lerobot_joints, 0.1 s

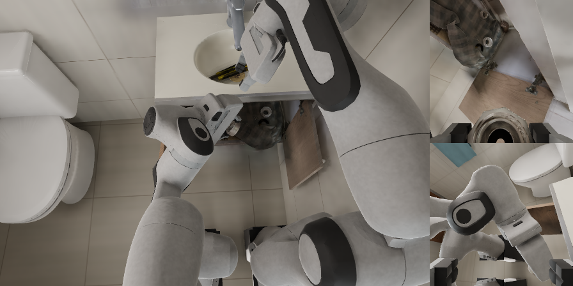R joints 25 -15 -21 -104 31 66 -25, 376 -12 664, -45 50 -74, 86 1 -51, 77. L joints -6 -37 0 -163 -61 128 44, 351 5 427, 19 -71 -67, 46 -54 71, 47. Camera 29 56 1199, 33 0 -94, -5 -100 -2
{"right_j1.pos": 24.6, "right_j2.pos": -14.7, "right_j3.pos": -20.7, "right_j4.pos": -104.0, "right_j5.pos": 30.9, "right_j6.pos": 66.3, "right_j7.pos": -24.5, "right_grip.pos": 99, "left_j1.pos": -6.0, "left_j2.pos": -36.9, "left_j3.pos": -0.5, "left_j4.pos": -162.7, "left_j5.pos": -60.7, "left_j6.pos": 127.6, "left_j7.pos": 44.4, "left_grip.pos": 60}

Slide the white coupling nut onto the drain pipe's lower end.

{"right_j1.pos": 24.6, "right_j2.pos": -14.7, "right_j3.pos": -20.7, "right_j4.pos": -104.0, "right_j5.pos": 30.9, "right_j6.pos": 66.3, "right_j7.pos": -24.5, "right_grip.pos": 100, "left_j1.pos": -6.5, "left_j2.pos": -49.4, "left_j3.pos": 5.0, "left_j4.pos": -165.6, "left_j5.pos": -68.4, "left_j6.pos": 124.2, "left_j7.pos": 47.4, "left_grip.pos": 53}
